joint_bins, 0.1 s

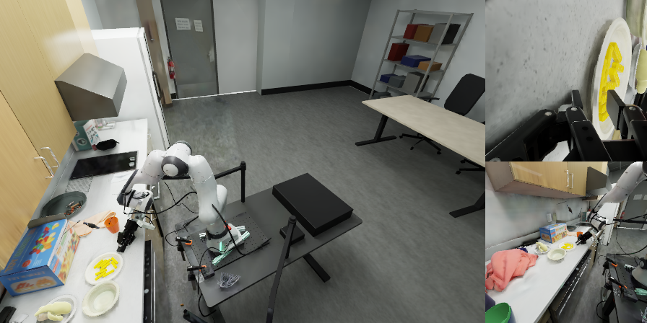R joints -42 15 9 -138 86 127 -58, 514 -138 222, 64 56 -52, 39 35 85, 30. Camera 318 881 1377, -40 -71 -58, -87 49 0

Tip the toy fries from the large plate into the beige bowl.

128 127 128 129 127 128 130 87
